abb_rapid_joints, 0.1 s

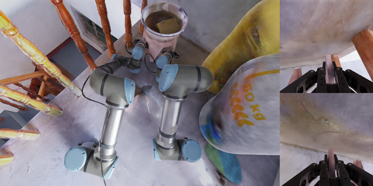R joints 85 -45 105 -202 -116 -175, 748 -350 71, 67 -48 -57, 47 87 -18, 20. L joints -109 -151 -69 6 93 -170, 861 -107 72, 80 -19 -57, 35 92 17, 21. Camera 71 5 992, 33 -6 -94, -6 -100 5
T_ROB_R: MoveAbsJ [85.2,-44.8,104.5,-202.2,-115.8,-174.5], vmax, fine, tool0;
T_ROB_R: g_MoveTo 20.0;
T_ROB_L: MoveAbsJ [-108.5,-150.6,-69.4,6.2,92.9,-170.5], vmax, fine, tool0;
T_ROB_L: g_MoveTo 21.1;

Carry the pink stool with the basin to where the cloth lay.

T_ROB_R: MoveAbsJ [85.3,-45.0,104.4,-202.4,-115.8,-174.5], vmax, fine, tool0;
T_ROB_R: g_MoveTo 0.4;
T_ROB_L: MoveAbsJ [-108.5,-150.2,-69.5,6.4,92.9,-170.5], vmax, fine, tool0;
T_ROB_L: g_MoveTo 0.1;
